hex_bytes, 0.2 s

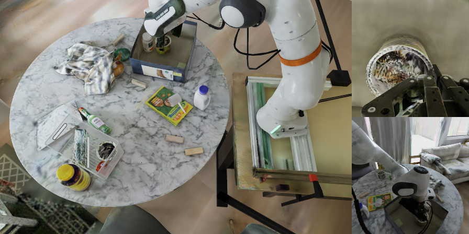R -70 941 867, -1 100 0, -15 0 -99, 5. Camera 992, 0 89 45, 100 0 0

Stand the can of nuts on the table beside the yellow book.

7FA80B5B2800800800FFF
